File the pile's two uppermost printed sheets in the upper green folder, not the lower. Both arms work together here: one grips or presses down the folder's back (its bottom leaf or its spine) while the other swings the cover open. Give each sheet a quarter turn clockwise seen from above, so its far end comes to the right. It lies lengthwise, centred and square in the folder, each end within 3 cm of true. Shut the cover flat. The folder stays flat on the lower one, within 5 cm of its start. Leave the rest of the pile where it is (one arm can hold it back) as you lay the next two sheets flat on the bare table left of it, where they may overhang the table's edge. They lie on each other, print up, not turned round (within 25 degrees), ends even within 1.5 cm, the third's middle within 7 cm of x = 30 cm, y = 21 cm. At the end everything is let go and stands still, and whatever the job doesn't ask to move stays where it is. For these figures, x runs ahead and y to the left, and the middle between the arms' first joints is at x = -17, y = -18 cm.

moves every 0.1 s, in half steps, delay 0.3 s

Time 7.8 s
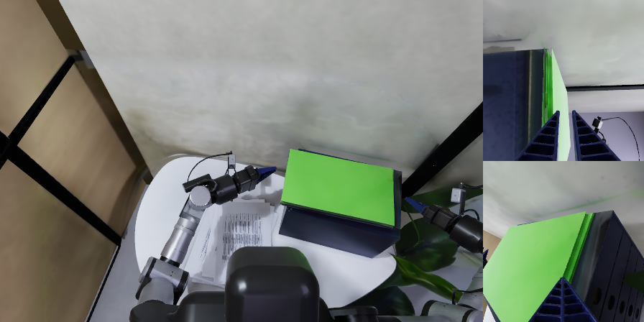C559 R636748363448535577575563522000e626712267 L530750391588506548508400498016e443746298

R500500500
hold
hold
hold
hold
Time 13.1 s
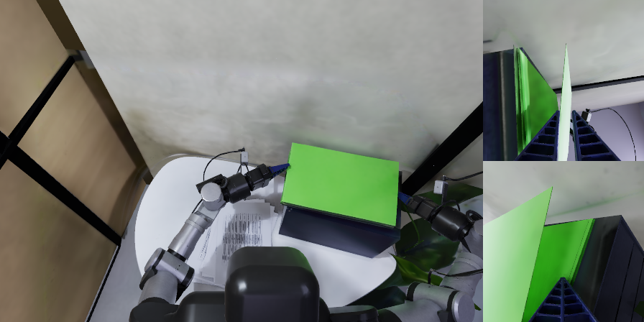C559 R630756374447534578574563523000e622716278 L541745392588497547504401486016e447743303

R500506500
R500506498
R500504498
R500504498
R500504498
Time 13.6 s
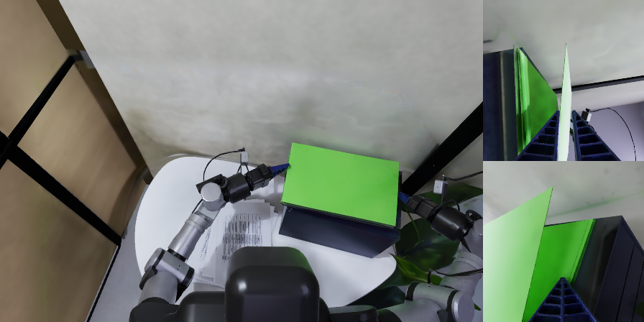C559 R630756374447534578574563523000e622716278 L541745392588497547504401486016e447743303

R500504498
R500504498
R500504498 L506486501517502503500
R500504498 L511474502532504506500
R500504498 L509462496535506512500
R500504498 L504458491534506516500
R500504498 L504452481534508518506
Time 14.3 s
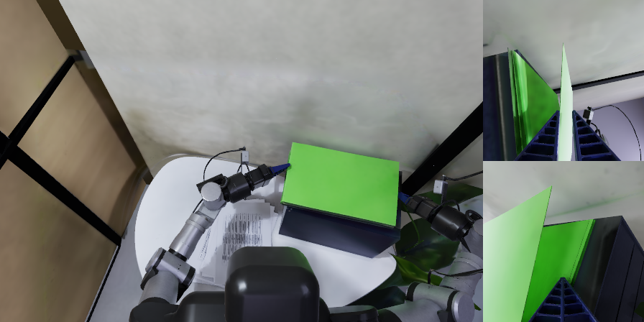C559 R630756374447534578574563523000e622716278 L543743391589493545506404474016e447742303

R500504498 L503452473534508518506e460482514
R500504498 L500456467534508520505e452478513
R500504498 L497462464535510522500
R500504498 L494464458533512522500
R500504498 L493466454531514523500
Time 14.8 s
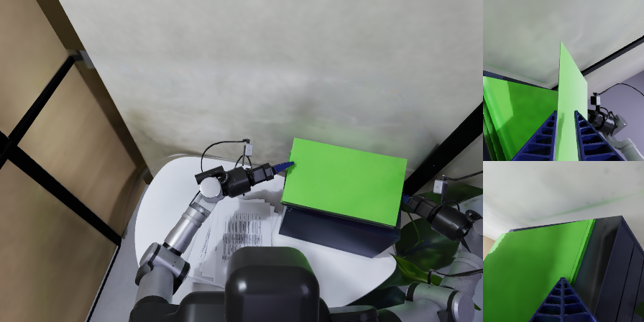C559 R630756374447534578574563523000e622716278 L543732387592496538519418446022e442738306

R500504498 L493470451530516521500
R500504498 L492474449530516521500
R500504498 L490480445530516521500
R500504498 L489482441530516521500
R500504498 L489490441530518521500
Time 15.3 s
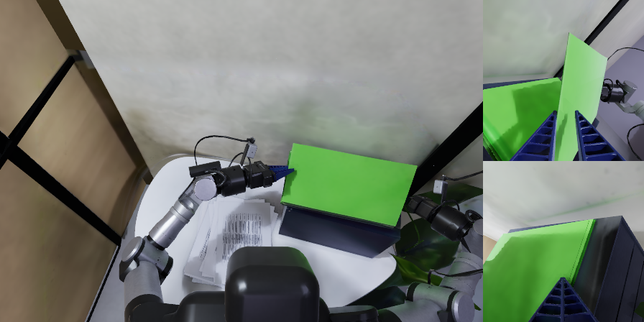C559 R630756374447534578574563523000e622716278 L541725376596505527525441423023e431732308

R500504498 L488494439530520521500
R500504498 L487500441530518519500
R500504498 L487504443532518516500e480498490
R500504498 L487512441535510512500e472514473
R500504498 L486514446537500503500
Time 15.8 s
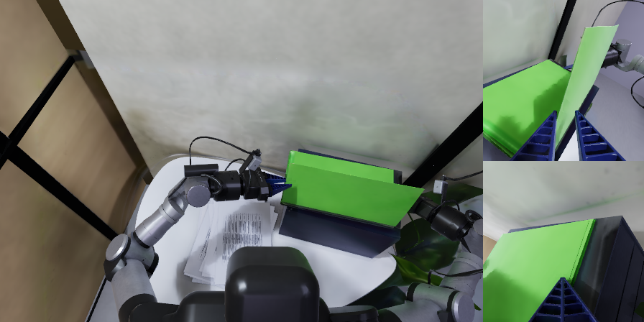C559 R630756374447534578574563523000e622716278 L537722361597517515520469407023e422728307

R500504498 L485520444537496501500
R500504498 L487528443537494501500
R500504498 L488532445537492501500
R500504498 L488538447537492503500
R500504498 L489544451535492503500
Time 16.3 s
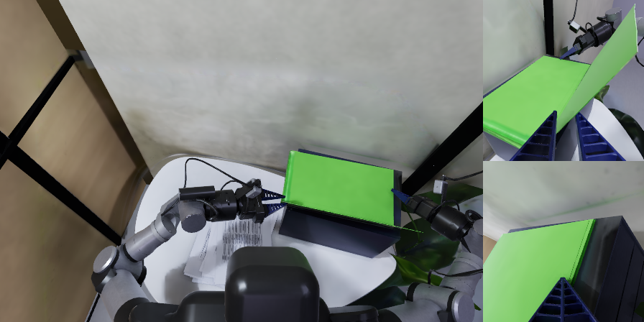C559 R630756374447534578574563523000e622716278 L534727348596517521521503402023e415733297

R500504498 L491548455533492504500
R500504498 L493548465529490505500
R500504498 L495542474525492503500
R500504498 L496534480521494504500
R500504498 L496522489511496502500
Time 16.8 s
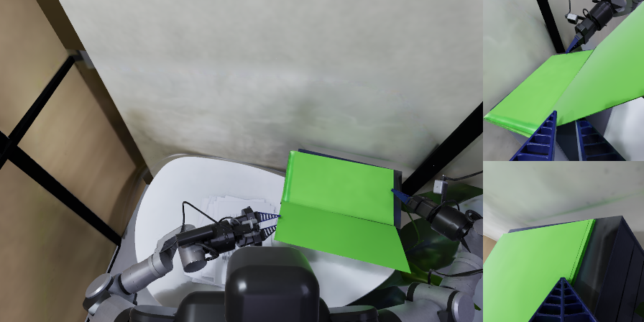C559 R630756374447534578574563523000e622716278 L531738337593512534528537411023e410741280

R500504498 L499516492508496500500
R500504498 L497518496511496502500
R500504498 L499522496509496502500
R500504498 L498520498507496503500
R500504498 L498516498507496503500
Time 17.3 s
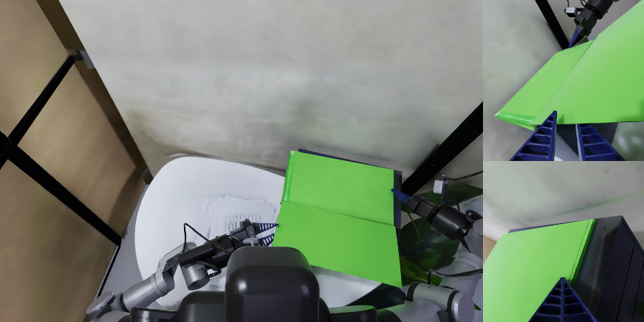C559 R630756374447534578574563523000e622716278 L530744334592508539531549418023e411746270

R500504498 L498514500507498503500
R500504498 L500516498505498503500
R500504498 L498516498507496503500
R500504498 L498512498
R500504498 L498508500
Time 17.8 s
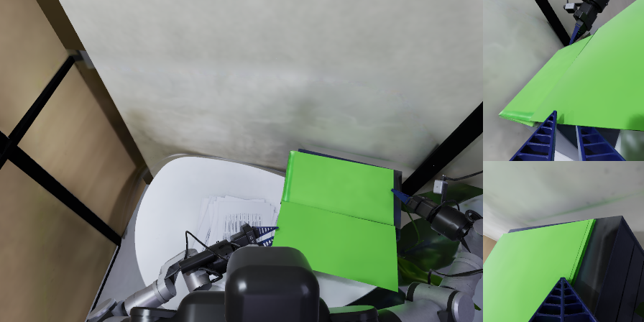C559 R630756374447534578574563523000e622716278 L530748333590507543532555423023e412747266

R500504498 L498504502
R500504498 L498504502
R500504498 L498504502
R500504498
R500504498
R500504498
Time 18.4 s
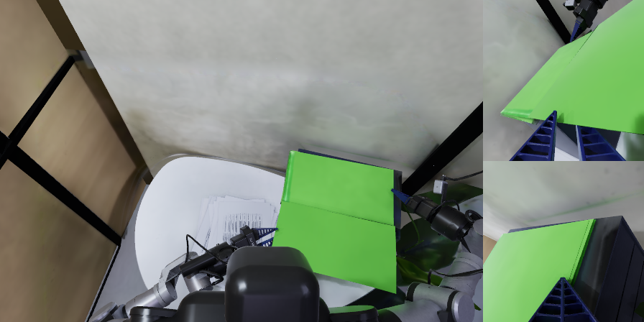C559 R630756374447534578574563523000e622716277 L530749333590507544533556424023e412748264

R500504498
R500504498
R500504498
R500504498
R500504498
R500504498
R501478504486508501515 L475498486
R502452510470514502515 L448496475
R494432513467512498511 L436500475498496500500
R487428517469510498500 L433504482496492501500
R470438514467508498500 L434512494490486502500
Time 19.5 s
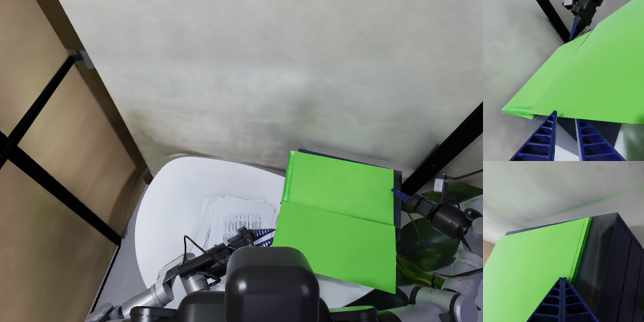C559 R630753374451543576574567510013e624713276 L525749331590507544532556424023e408745261

R456438516467506498500 L436518504486482503500
R441448513469502496500 L434524508484480501500
R435454512471500495500 L435526510484480503500
R431460511473498497500 L435526512484480503500
R429460511475496497500 L435526512484480503500
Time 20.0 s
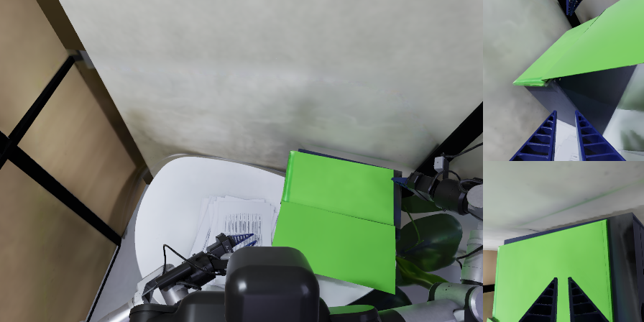C559 R623740377458567562574564481013e626698279 L508753330583513554541550424023e400736249

R427464512475496495500 L435526512484478503505
R429464511475496495500 L435524512484478501505
R428464508477496494500 L435524512484478501500e503484463
R428466506477496494500 L435526510484478503500
R427472500478498494500 L437526510484480503500
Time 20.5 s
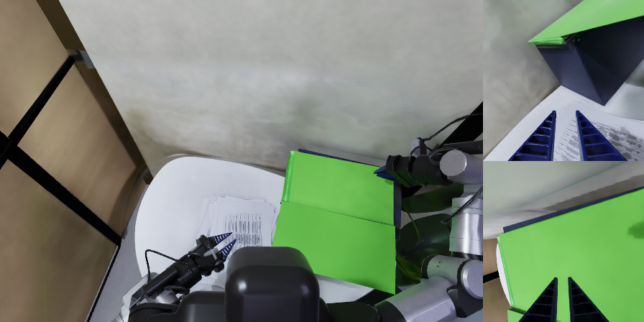C559 R606734378462583540577553465013e620691293 L491760333572523566555540426027e399732236

R426476498480500494500 L435526512484480503500
R429484489482502491500 L433526513484478503500
R428486485484504491500e479472518 L433528513484478503500
R431492479488504490500e489474508 L435526512484480503500
R436498475490508488500 L433528511484478503500
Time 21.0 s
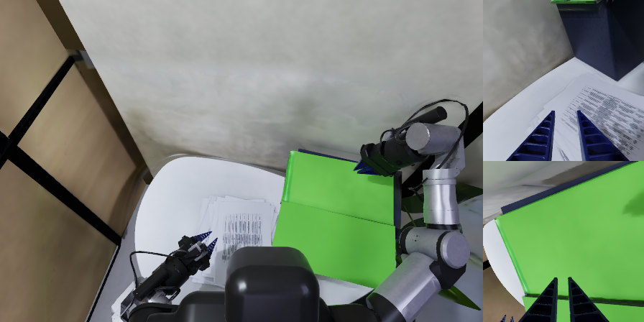C559 R588730377468592522580538453013e610686306 L474767337557535574568531433027e401730228

R434502472490508490500 L433528511484478503505
R432502472490506490500 L431528511484478503505
R434502472490508490500e486478511 L431528513484478503500
R433500470490508492500e483472509 L433528511484478503500
R438502471490508490500 L433526513484480503500
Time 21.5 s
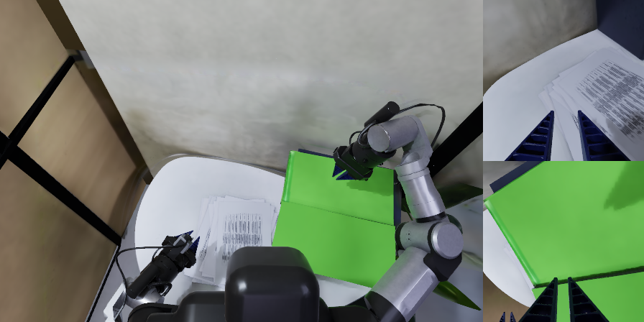C559 R571731371479597512578524442013e606683309 L457774340542547578579523443031e404731225

R433504470490508492500 L433526513484480503500
R433502470490508492500 L431526513485478505500
R435502470488508492500 L431526513485478505500
R435502470488508492500e461472520 L433526513486478503505
R435502470488508492500e458466516 L433526513486478503505
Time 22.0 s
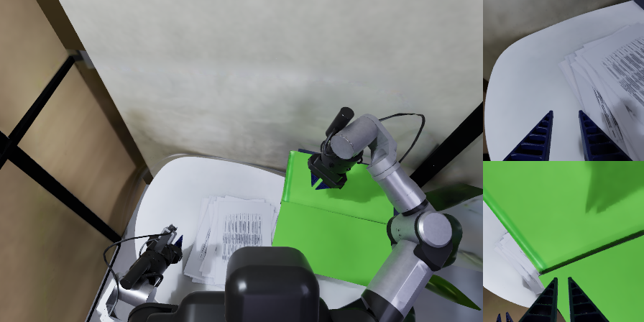C559 R554734363488599503573511433013e599680314 L440781342526560576588518456031e405733227

R438502473490508492500 L461516507490488502500
R434504472488510492500 L487502505
R435504470486510492500
R435502470487510494500e444478515
R438502471489510494500e445474510
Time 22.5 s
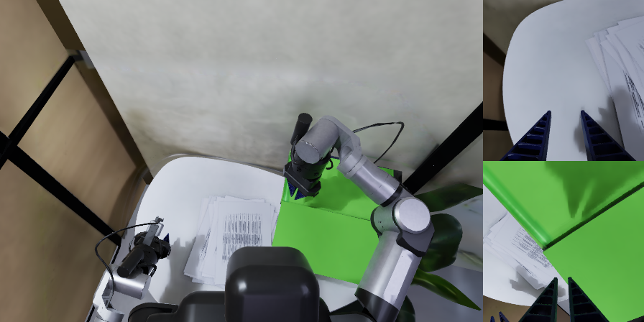C559 R538736355496600493567497426013e588677319 L429786345516567573593516466035e405736231

R438502475490510492500
R436504472487510494500
R436504472485510495500
R436504472487510494500e432488505
R435502470487510494500e431484499
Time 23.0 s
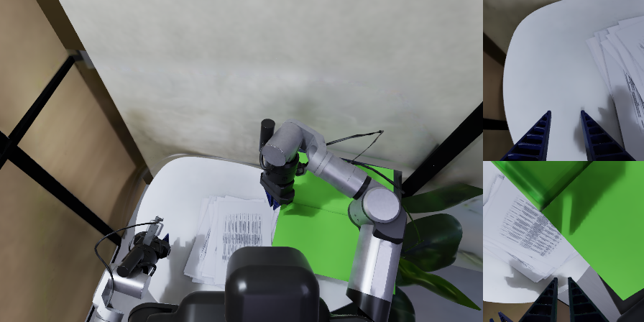C559 R521739347502598481559483421013e572675323 L429786345515567573593516466035e405736231

R438504475489510494500
R436508473487510496500
R438512471487512496500
R440514473487514496500
R442522472489514498500
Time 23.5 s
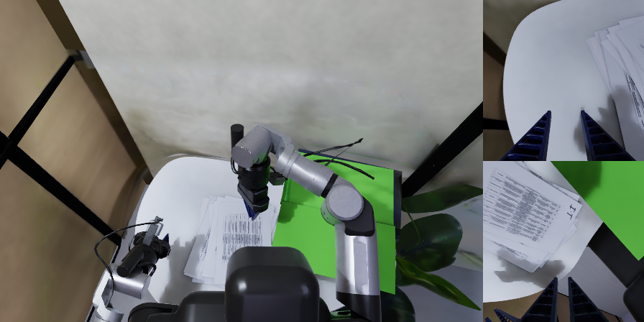C559 R503743338505594467549469419013e553677324 L429786345515567573593516466035e405736231

R444528472490514500500e453512491
R448536471490514500500e466516492
R455540478496514499500
R461548475496516503500
R467554476496516503500
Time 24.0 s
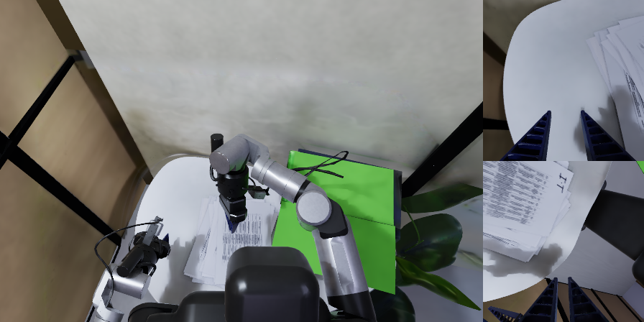C559 R490750331503591458539460417013e542682323 L429786345515567573593516466035e405736231

R475558476496514503500
R479562477498514502500
R488564482503514504500
R493564485505514503500
R499564484505514503500
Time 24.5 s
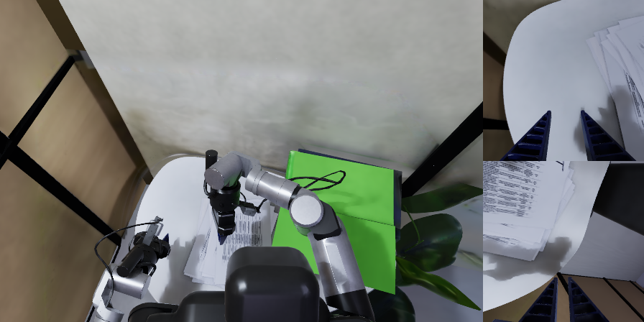C559 R482765326496590457527459413013e542689323 L429786345515567573593516466035e405736231

R499566484505514503500
R501566485505514503500
R501564484505512503500
R501558485505512503500
R500550488504510501500
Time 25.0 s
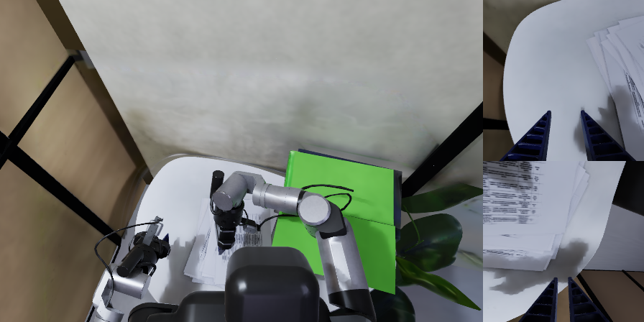C559 R481783323488592463516465408013e549695325 L429786345515567573593516466035e405736231

R500540492502508502500
R499520494e510516498
R499516496502506500500
R497514496502506502500
R499516496500504502500
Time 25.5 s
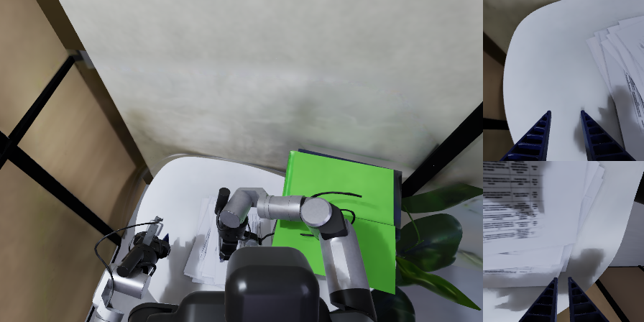C559 R481796320485593468509469405013e552701325 L429786345515567573593516466035e405736231

R500514498
R498510500502504500500
R498508500
R498506498500504502500
R498506500
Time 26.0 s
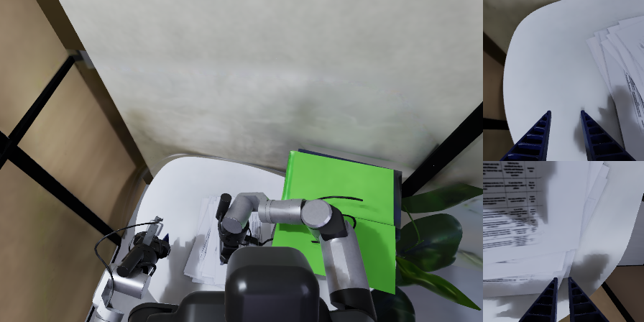C559 R481800319484594470506470405013e553703324 L429786345515567573593516466035e405736231

R500508500
R500506500
R498500500
R498496502
R498496502
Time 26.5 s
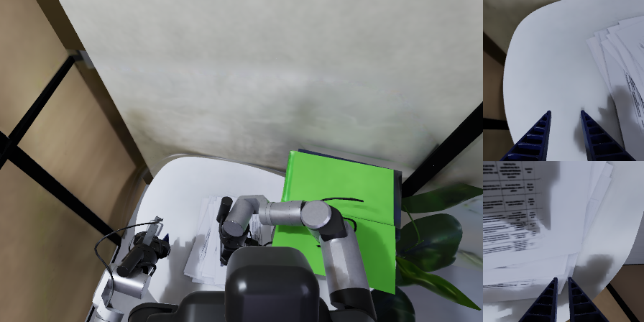C559 R481803319483594470505471405013e553704324 L429786345515567573593516466035e405736231

R498496502
R498496502
R498496502
R498498502
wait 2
R499518484506502499500
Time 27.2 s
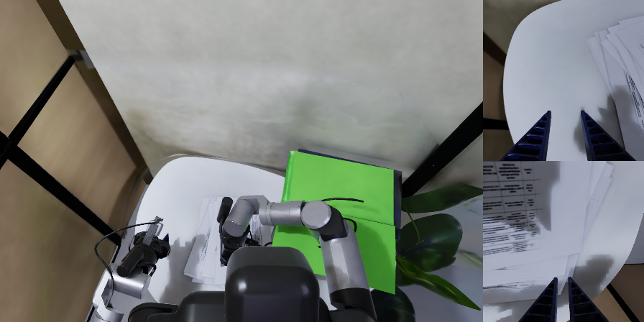C559 R481802319482594470504470405013e552704324 L429786345515567573593516466035e405736231

R500536467512502498500
R505546450509500496500
R505546450509498496500
R506546454509498496500e494532491
R506544456509498496500e500544488
R501538463
R499530476
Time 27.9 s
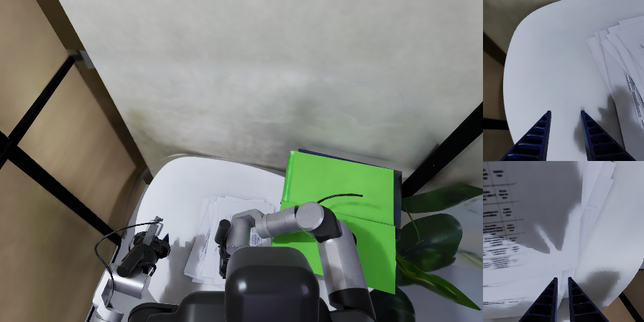C559 R481813311484597481502481402013e551706323 L429786345515567573593516466035e405736231

R503522493
R503516495e512534490
R501512496e516538489
R501510494
R501506496500502498486
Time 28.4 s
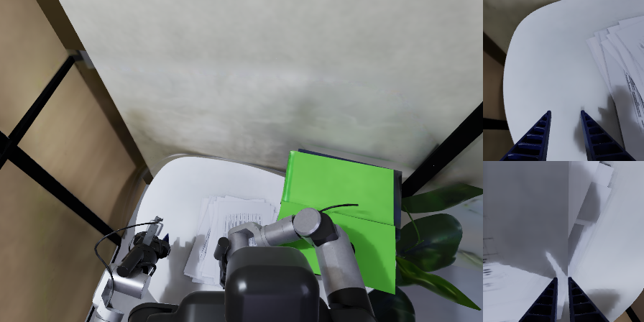C559 R481819306485597483502483401013e550712322 L429786345515567573593516466035e405736231

R502504498500500498486
R502504498500500500491
R502504500500500500492
R502504498500500500492
R498458511510500498492
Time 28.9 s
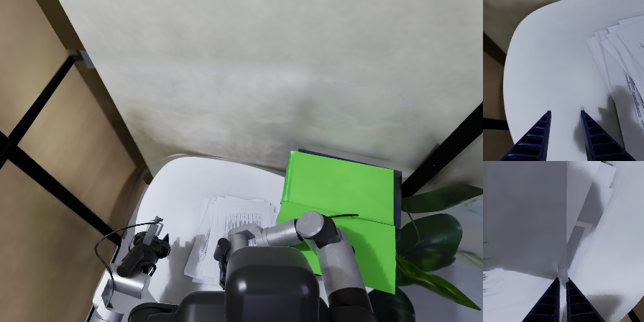C559 R481820306485597483501483402009e552715321 L429786345515567573593516466035e405736231

R492412524520500498492
R481386530527496501492e510440520
R481388526527496503492e511450514
R482388524521498504492
R488386531521498502492
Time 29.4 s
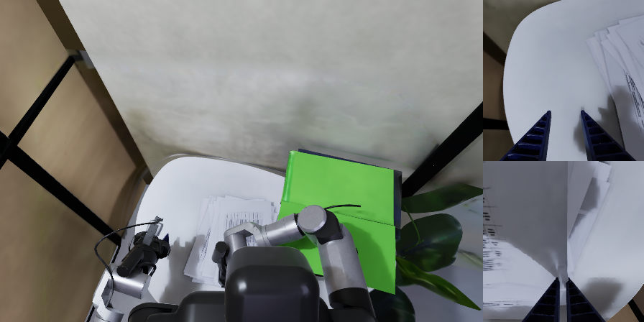C559 R481807311487599495500495400009e552707323 L429786345515567573593516466035e405736231

R492432520513498502492
R494476503e500496500
R500498498
hold
hold
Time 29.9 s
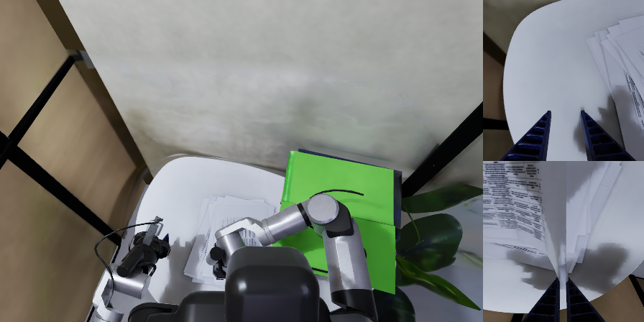C559 R478787316485599508501508400009e553696326 L429786345515567573593516466035e405736231

hold
R497452515508500500492
R497408529516500499492
R497386539518500501492
R502388540515500501492e518450501
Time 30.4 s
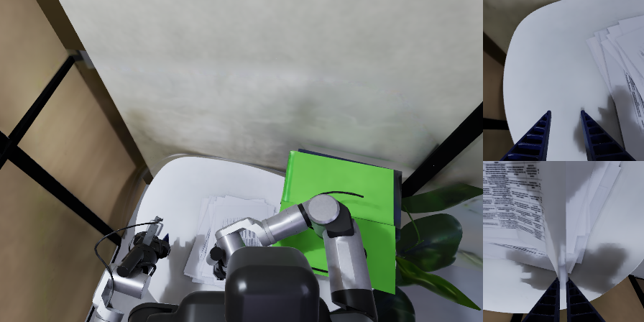C559 R478785316485598509501510400009e554694326 L429786345515567573593516466035e405736231

R504388542513498502492e522458498
R504390540511498502492
R504388544513500502492
R505388546515502501492
R503390550516500501492
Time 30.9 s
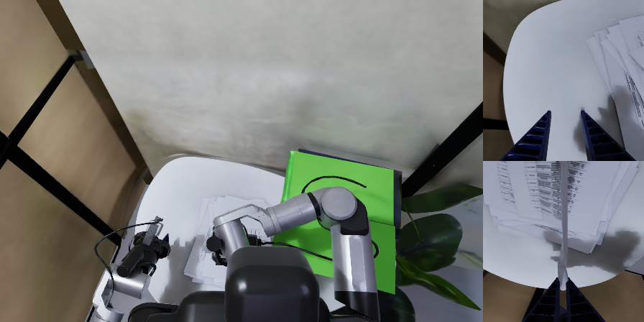C559 R479756326485597521502522402009e557681325 L429786345515567573593516466035e405736231

R504394554516500501492e509466492
R506396562519502503492e505474493
R502400565521502502492
R502404573524502499492
R502408577527502501492
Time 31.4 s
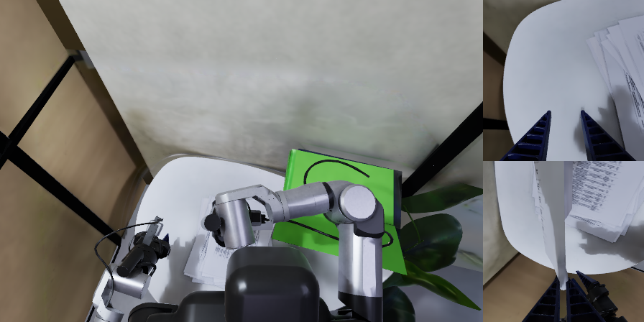C559 R481729339485593535502535406009e560668323 L429786345515567573593516466035e405736231

R504414583529502501492
R504416585530502498492e491490496
R502420587530502498492e489498498
R500426584527502501492
R502422585529502501492
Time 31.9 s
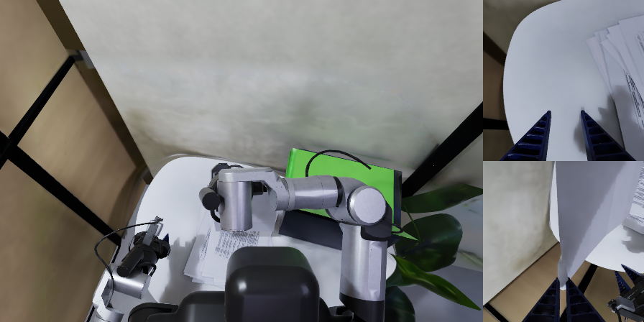C559 R482706360486581557502558419009e560661320 L429786345515567573593516466035e405736231

R502420587531502500492
R502422587530502498492e484506503
R502422587530502498492e481516506
R512430583527504501492
R524430583527506501492
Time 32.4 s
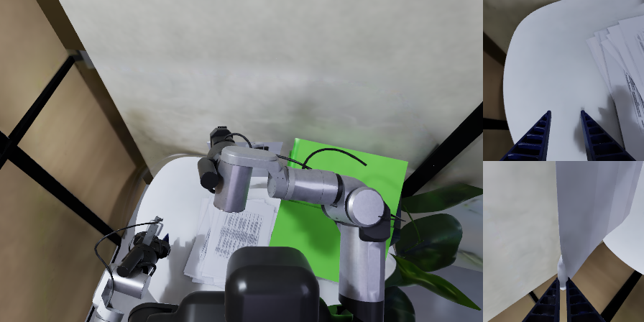C559 R482685383487562578502578438009e558659319 L429786345515567573593516466035e405736231

R542446561520508498492
R555460541514510497492e516516507
R555466532512510498492e514522512
R557486520504510501492
R567490510502512502492
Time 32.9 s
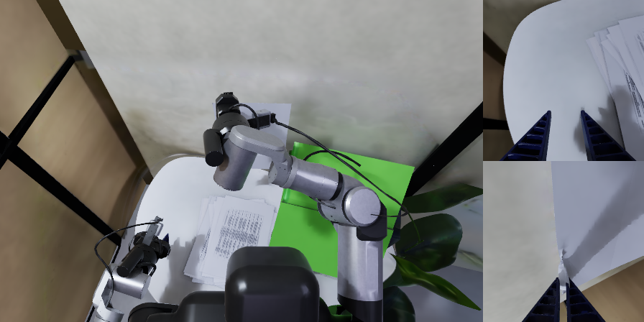C559 R490669401493544589501590456009e558660320 L429786345515567573593516466035e405736231

R571492507500514500492
R568494503500514500492
R569496501500514500492e533512504
R569498501500512500492e533514502
R569500499498512500492
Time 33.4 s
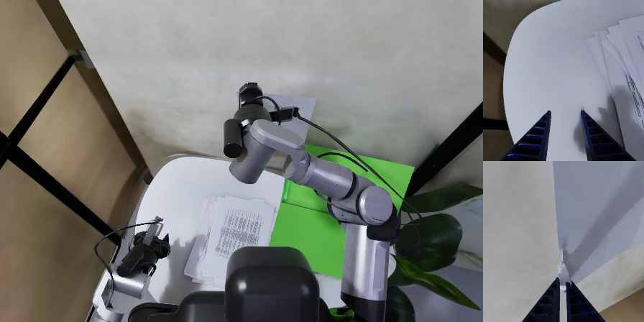C559 R506666404503542591495591458009e565662320 L429786345515567573593516466035e405736231

R573498500498514500492
R567498499500512500492
R569498499500512500492
R571498501500514500492
R571498501498514500492
